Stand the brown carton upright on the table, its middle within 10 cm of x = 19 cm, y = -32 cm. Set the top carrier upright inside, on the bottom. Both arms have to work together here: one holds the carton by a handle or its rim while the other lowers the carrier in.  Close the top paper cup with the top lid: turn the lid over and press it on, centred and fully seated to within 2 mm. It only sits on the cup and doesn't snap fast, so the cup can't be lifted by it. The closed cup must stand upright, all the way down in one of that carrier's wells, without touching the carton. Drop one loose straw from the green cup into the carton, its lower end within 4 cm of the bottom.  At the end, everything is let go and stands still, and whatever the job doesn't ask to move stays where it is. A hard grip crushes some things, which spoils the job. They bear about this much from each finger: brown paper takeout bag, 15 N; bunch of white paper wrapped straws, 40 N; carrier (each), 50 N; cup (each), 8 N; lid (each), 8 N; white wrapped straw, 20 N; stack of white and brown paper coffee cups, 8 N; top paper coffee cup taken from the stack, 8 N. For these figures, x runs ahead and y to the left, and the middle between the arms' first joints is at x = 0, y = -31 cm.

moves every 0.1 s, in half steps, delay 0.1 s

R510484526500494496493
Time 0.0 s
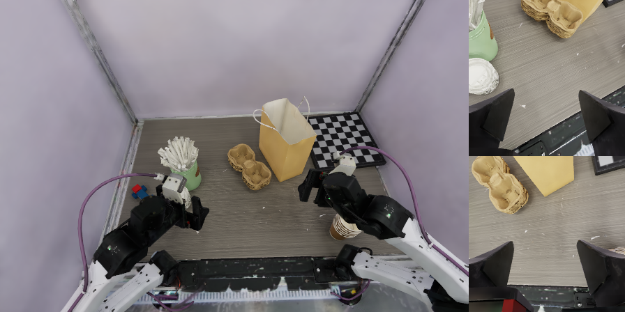C556 R556675337485559580597526499087 L465673325546546576589480459087

R517468552497486490493
R527444583499478485485
R516420601500464484490
R507410605505452484483
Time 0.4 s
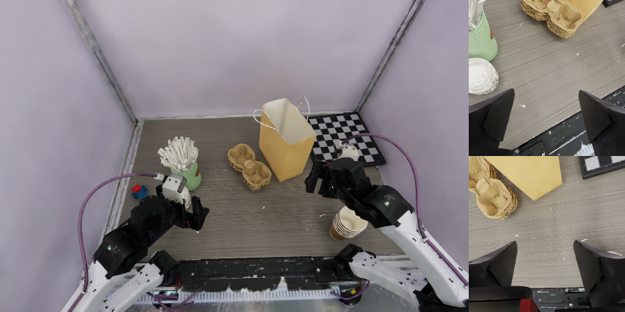C556 R563673344490564576598520496074 L465673325546546576589480459087

R506408606505446484490
R508412603506446481483
R513414598505446479490
R512422585504452482483
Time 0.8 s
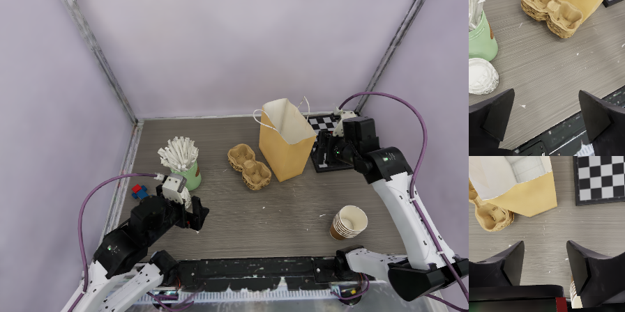C556 R567663363484568572599512511055 L465673325546546576589480459087

R509436575502456483490
R508454560500462484493
R495480553503470489493
R487498548505478493494
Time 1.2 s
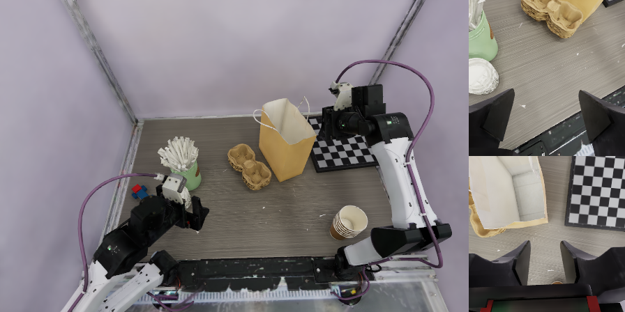C556 R569655377478569569597505525042 L465673325546546576589480459087

R483508544507482496495
R482502546511486499500
R486492544512490500500
R484488541515492503500
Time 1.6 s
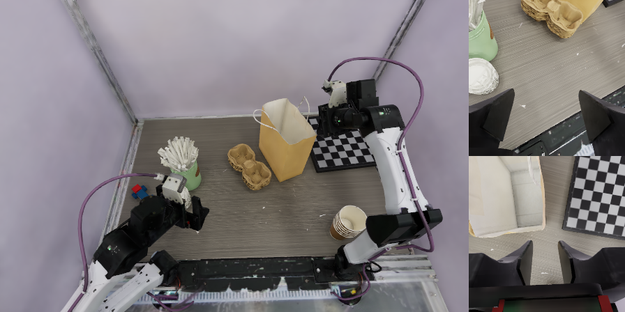C556 R569659383476572565594502533036 L465673325546546576589480459087

R486486537515494503500
R485484535518494504500
R486488533515496503500
R485496531513496502500
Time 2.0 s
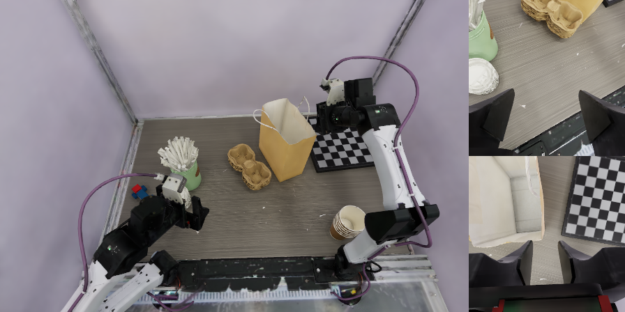C556 R568659387475570566594502533036 L465673325546546576589480459087

R484496529511496503500
R482500530511496503500
R482498526508496502500
R484496520508496502500
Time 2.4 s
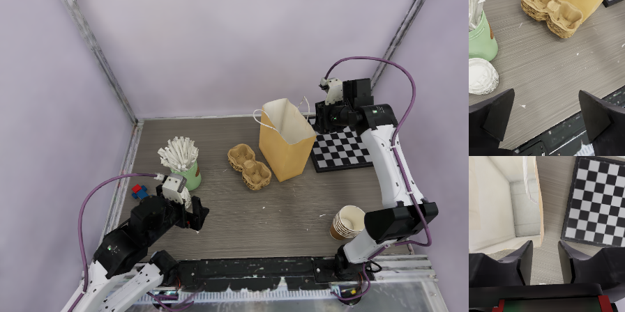C556 R568661389475569568594501533036 L465673325546546576589480459087

R485490518508496502500
R488486516510496501500
R487486514510496501500
R489486513510496501500
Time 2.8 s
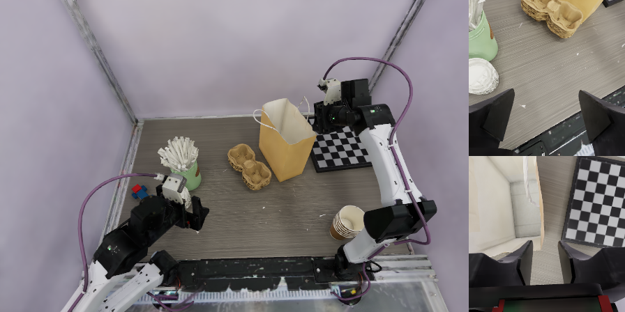C556 R567661390475569567594501534036 L465673325546546576589480459087

R490488510508496502500
R493492508505498502500
R495496503
hold
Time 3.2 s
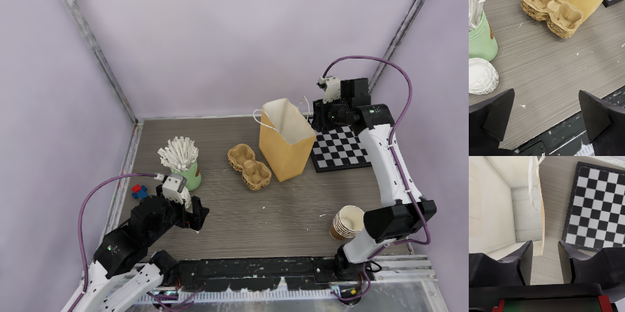C556 R566660391474567570594501535036 L465673325546546576589480459087

hold
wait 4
R493518517
R486538537
R480550552
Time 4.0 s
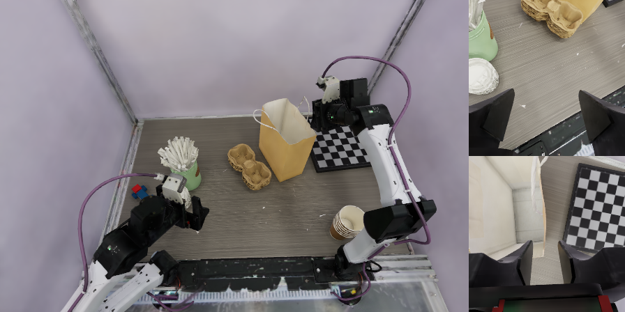C556 R565660392473566570594501535036 L465673325546546576589480459087

R477558563
R480552563500500500494
R481542561503502501494
R490522544
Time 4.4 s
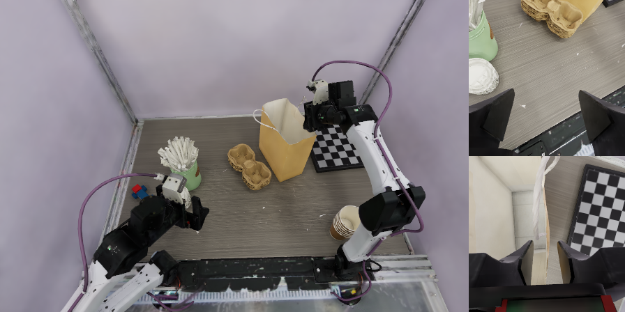C556 R562669398472568568593501537034 L465673325546546576589480459087

R495506528505504502500
R500496513504504500477
R503494510504504500477
R504498507502504499484
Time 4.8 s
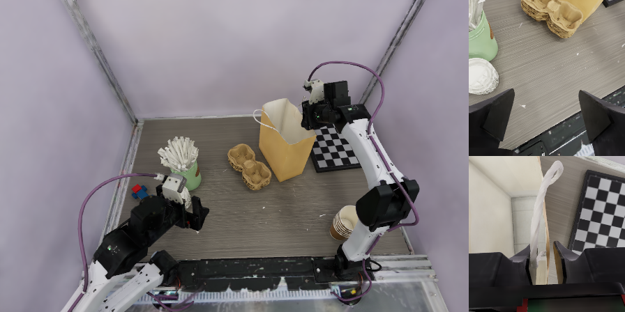C556 R560672403471567568593501538015 L465673325546546576589480459087

R503498505
R503498505
R503498505
R508470502 L506496490502510508484
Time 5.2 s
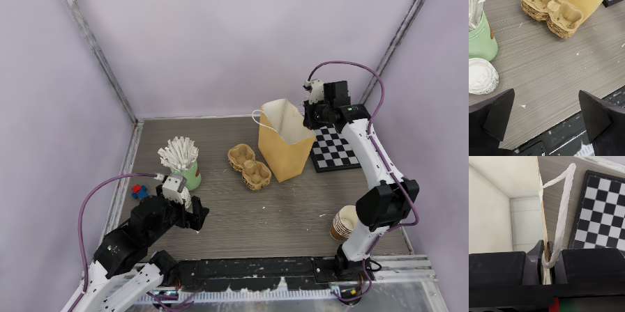C556 R560672403472567568593501537007 L465673325546546576589480459087

R513444500 L513490482502522517484
R522418486504502503500 L516486475504528523469
R530406468505502502500 L514478476507530526480
R534416450501500502500 L509472479508528523486
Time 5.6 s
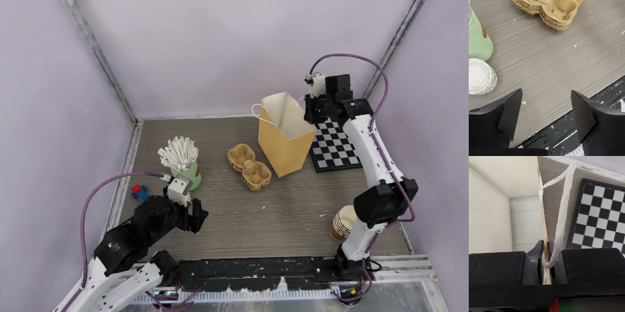C556 R560665405472565571593500537007 L468673322550550571586485450060

R536418437501498502500 L505474479510526522485
R533408427 L503474480510524522486
R529402420505494504500 L506476478511526524489
R520414428506494503500 L500480484510520518500
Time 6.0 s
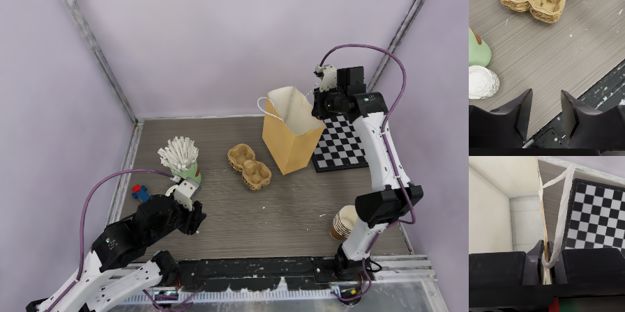C556 R565655401473564572594501535007 L471671318555553565578495438039

R503424418505488502500 L498478488510518518492
R486434407503482501500 L496478489510520518493
R475432400503478501500 L502472483511524519495
R478442414503480501500 L502476487510520515500
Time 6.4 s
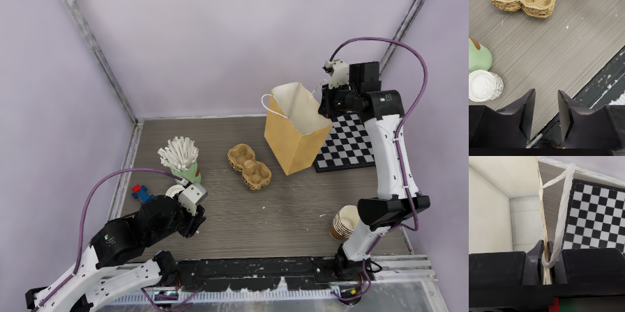C556 R566646393471562573593501536007 L472670316557557560571503430032

R461454412503476501500 L501480486511520517500
R448468410502472499500 L498480488511520517500
R435478406499468498500 L499474485512522518500
R448486417497472499500 L500474488510518515500
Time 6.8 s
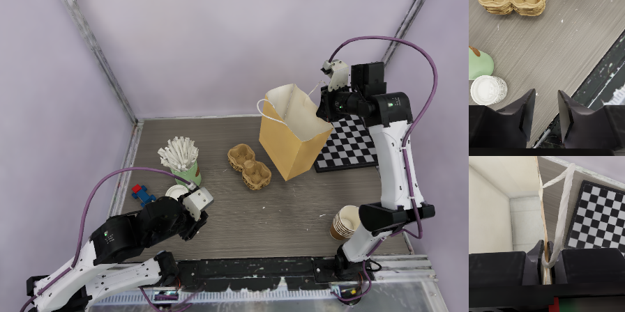C556 R560641384464561571589501545007 L473669313559560555562511422032

R450492420496474497500 L499478489510520515500
R451500422495474498500 L496478489513520516500
R438504415494470497500 L499476485513524516500
R453500427495476496500 L500476487511520512500
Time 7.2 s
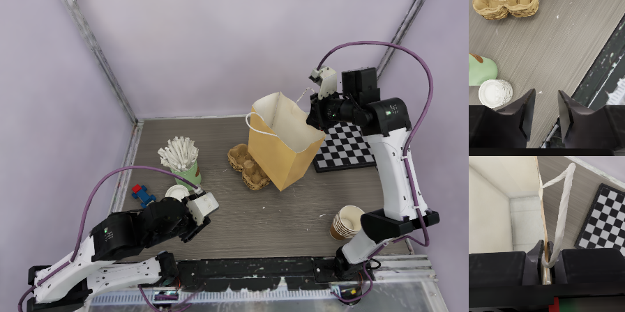C556 R551639377457561566584501554007 L474668311559562551554517417032

R457496426498478496500 L499478489512520514500
R457496426498478496500 L497478490513520516500
R448498417497474495500 L499476485514524517500
R462496430498480496500 L497476490511520512500
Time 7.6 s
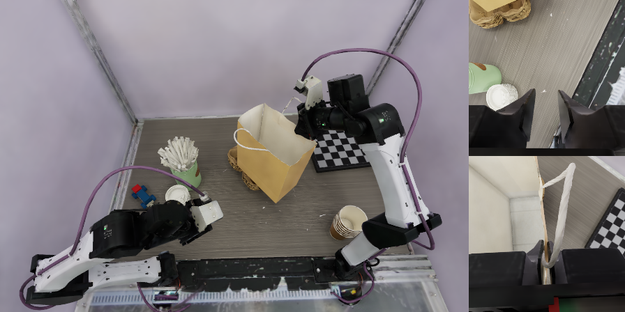C556 R540640366448563558575501566007 L476666307561565546540524412032

R465498432495480496500 L495478491514518513500
R464500431495482496500 L492478490514520513500
R452500421495478496500 L495474487515524515500
R463496432496482497500 L497478490513520511500
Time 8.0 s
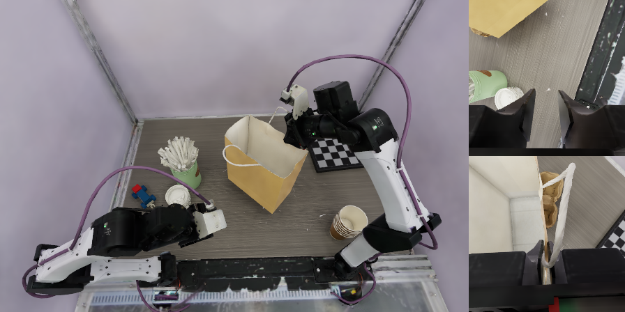C556 R530640358443564551566500575007 L476664305562567541528531409032

R467506436496484497500 L496478493514520513500
R470514437496484497500 L495480491515522515500
R459522429496480497500 L496474489517526514500
R468510445500484500500 L495478491513520511500
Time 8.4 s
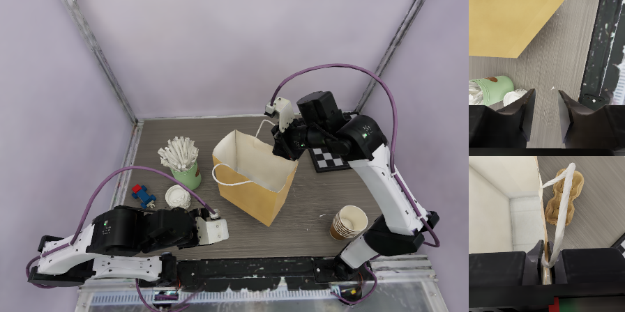C556 R522643349439567542558501582007 L477662302562569537515537408032

R479524466502492504500 L493480492515520510500
R490542482505496504500 L493478492516520512500
R492564481505496504500 L496474489517524514500
R492536486507496508500 L496478493515518510500
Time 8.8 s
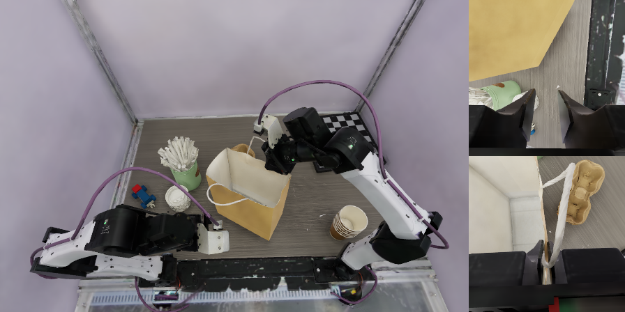C556 R518650343438570536552502585007 L478661300562570534503541409032

R489530497508498511500 L494480494515520510500
R491528505511500512500 L493480495515520510500
R495542503508500511500 L492476493516522509500
R498536501508500510500 L494476494515520507500
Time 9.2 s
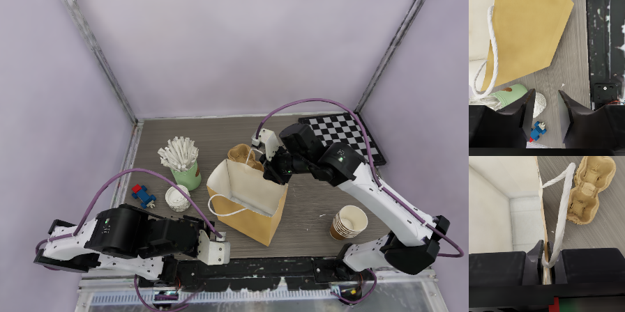C556 R517663340438570535551502586007 L478659297562572530489546412032

R496522505508500510500 L494478494517522511500
R496510505508500510500 L494478494517522511500
R497506504508500510500 L494476494517522511500
R498502501507500508500 L494480497514518508500
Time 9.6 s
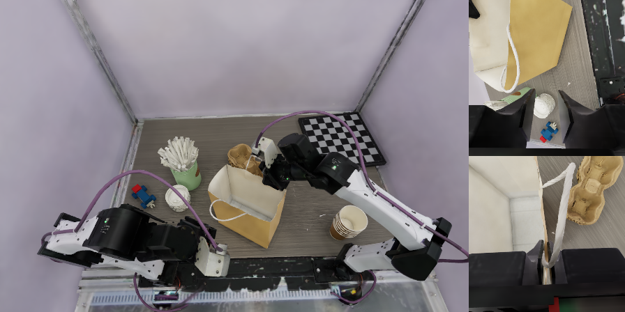C556 R517670341438570536551502586007 L479657294562574527476551417032

R502500499506500506500 L491482500514516508500
R502502499505500504500 L491482500513514507500
R504508498 L492482498513516507500
R504512495 L494482497512514505500
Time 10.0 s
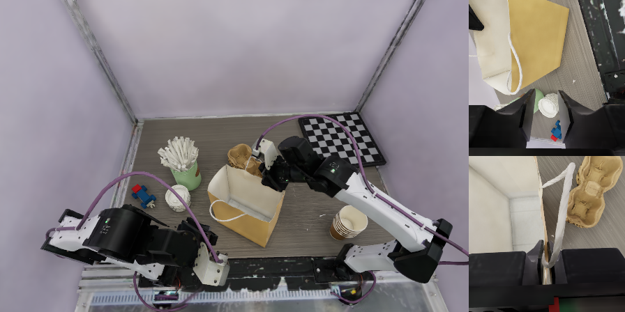C556 R516672341436567537551501586006 L479656293561575525467553422032

R504514495 L493482499512512505500
R506512494 L491484505508508502500
R506512494 L490486508507504501500
R505512493 L491488509
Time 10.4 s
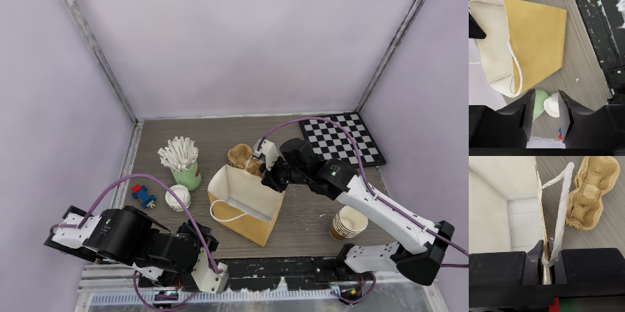C556 R516672342435565539551500586006 L480656291560576524461555426032

R505512493496498497507 L492488507
R508512493 L490488508
R505512493 L492488507
R505512493 L494492506
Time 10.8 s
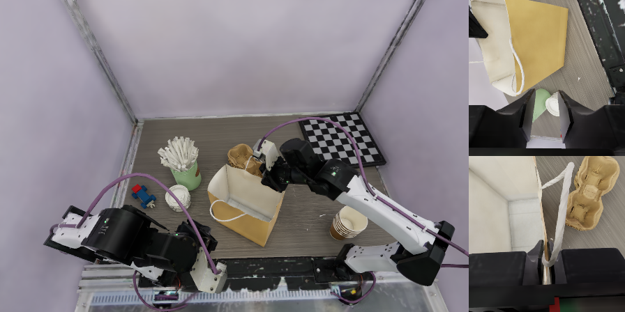C556 R516672342435565539551500586006 L479655292560576525460556427032

R507512492 L496496502
R508512493
R505512493
R506512494495498496500
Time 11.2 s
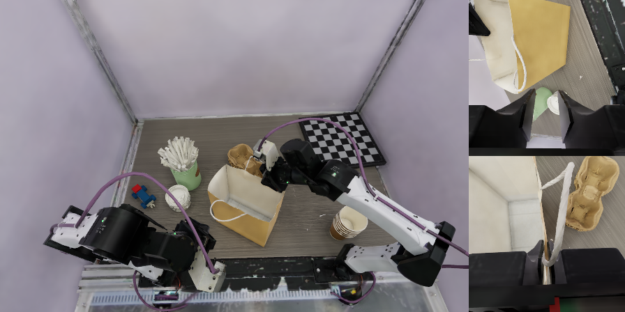C556 R516672342434564539551500586006 L478654293560575526460556428032

R505512493495500496500
R506510494495500496500
R506510494495500496527
R507510496495500496527
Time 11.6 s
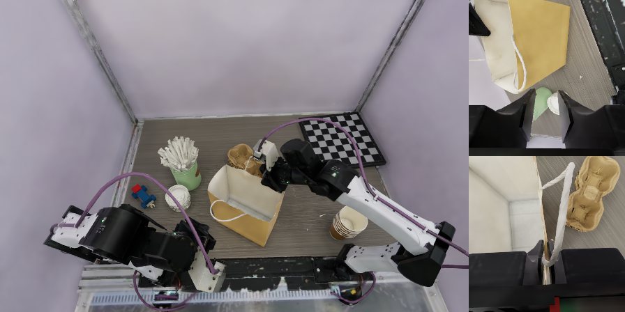C556 R516672341434565538551501586009 L478654293560575526460556428032

R504506498498500496521
R495486507505500504500
R491478512508500507500
R491476512508502507500
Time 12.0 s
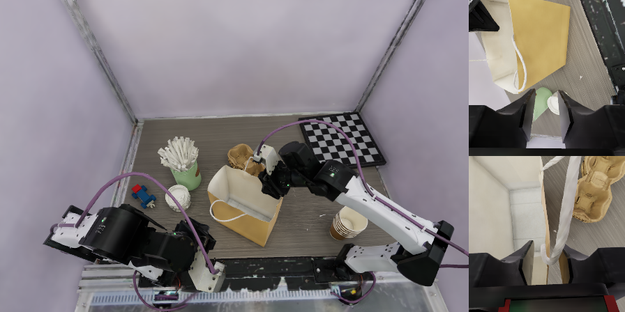C556 R518676339437570535550502586033 L478654293560575526460556428032

R490478510508500507500
R502456504508500507500
R518434499508502507500
R534414488507502505500
R552410474
R570414466
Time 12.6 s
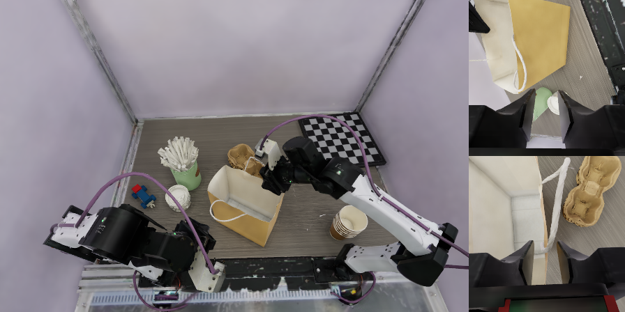C556 R519668340435566538551501586033 L478654293560575526460556428032

R581420465494500494500
R572452499488504486500
R557486530481506478500
R540522556475506470500
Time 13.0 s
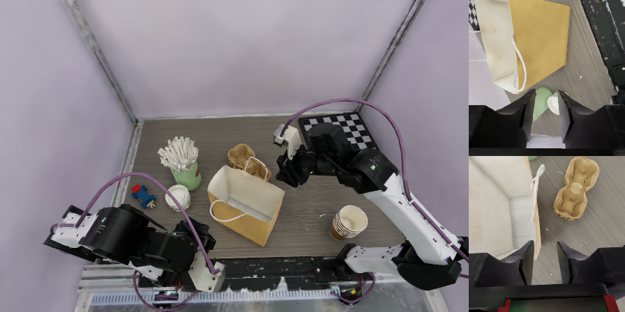C556 R528652340435564542554500584033 L478654293560575526460556428032

R525554562473508471512
R517562561476512477512
R515552553483514486509
R502546549491516491510
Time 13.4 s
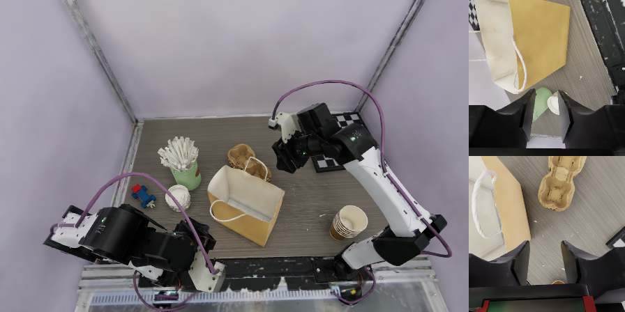C556 R531660353447576537560503580044 L478654293560575526460556428032

R487554551494520494510
R474562553497522495507
R468574554495524496507
R459580554494522494506
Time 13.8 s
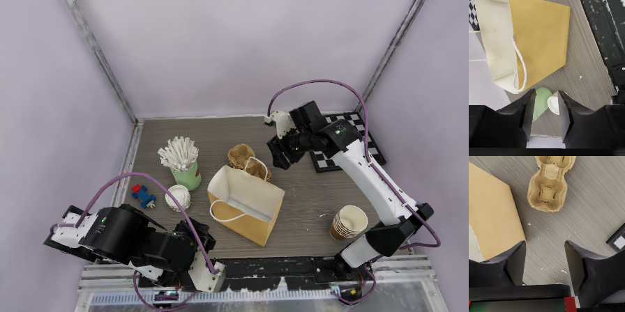C556 R530668360453579539567503574055 L478654293560575526460556428032

R455580552493522492500
R454578553492522490500
R457576551492522489500
R457574551491522487500
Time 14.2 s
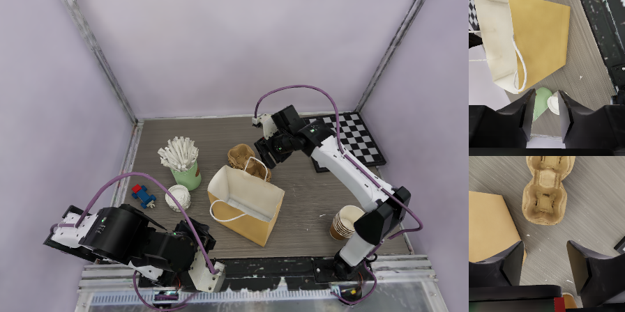C556 R523680367459583538572504569060 L478654293560575526460556428032

R471542539496516493500
R469532540498516492500
R472528536498514492500
R467530539497514490500
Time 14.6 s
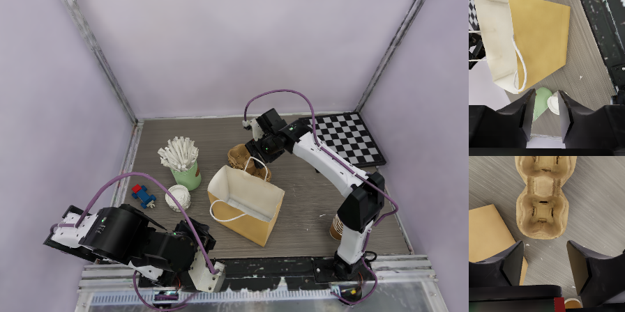C556 R518690374466587536577504564060 L478654293560575526460556428032

R471544527492514489500
R488536511492510489500
R495524503492510490500
R496514502495508491500
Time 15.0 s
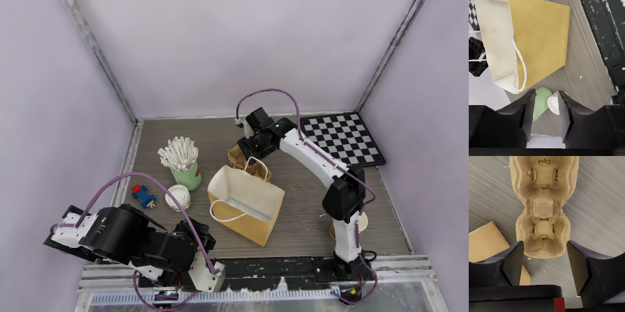C556 R513696379470588535580503561060 L478654293560575526460556428032

R494512506495508491500
R495518503492508490500
R496522497492506489500
R502520495492506489500
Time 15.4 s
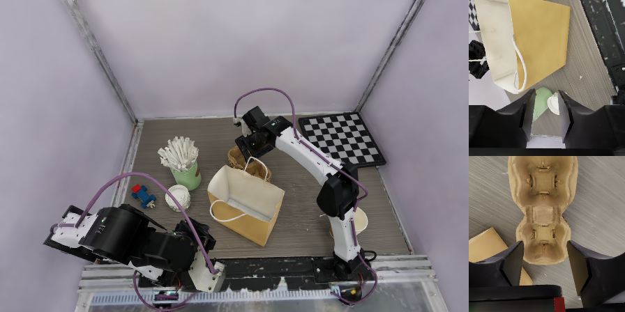C556 R511698382472589535581503558060 L478654293561575526460556428032

R502516495494506489500
R500514496494506489500
R501510493495506491500
R502508492495504491500
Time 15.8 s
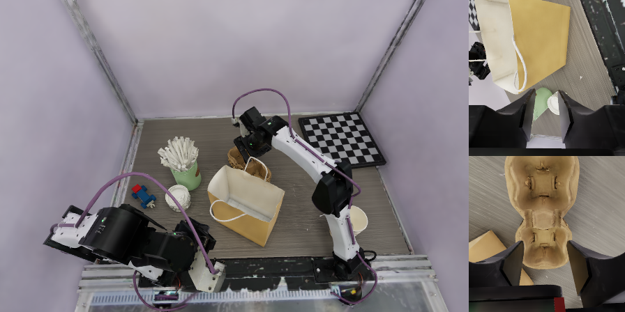C556 R510701383474590534582502557060 L479654293561575526460556428032

R507506487495504491500
R509502488496504493500
R508502489496504493500
R507502487496502493500
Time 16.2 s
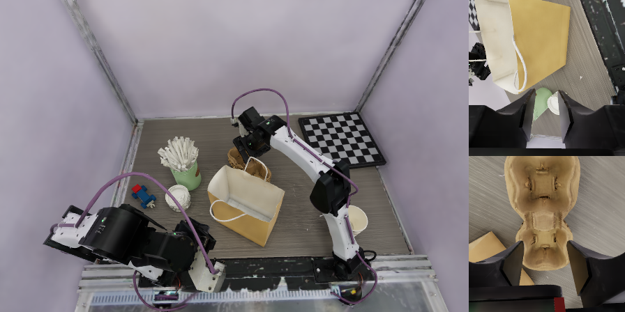C556 R509701384474591534582502557060 L479654293561575526460556428032

R506502490497502495500
R504502491
R504504495
R504502498
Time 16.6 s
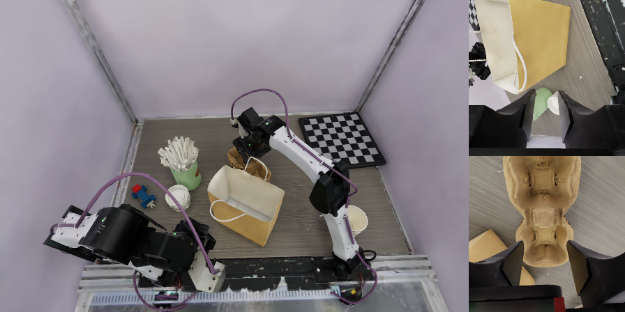C556 R510701382477592533583501556060 L479654293561575526460556428032

hold
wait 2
R493524508 L507502521502498504500
R486546517 L516502541504498507500
R486546517 L515502540504498507500
